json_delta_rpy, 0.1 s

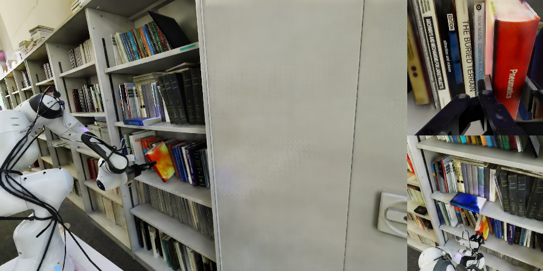R 645 177 194, 100 0 0, 0 -97 25, 33. Camera -131 -813 611, 79 58 -21, 58 -81 -8

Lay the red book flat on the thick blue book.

{"arm": {"position": {"x": -11.1, "y": 2.1, "z": 10.7}, "rotation": {"roll": 0.1, "pitch": 0.1, "yaw": -0.1}, "grip": 0.00}}
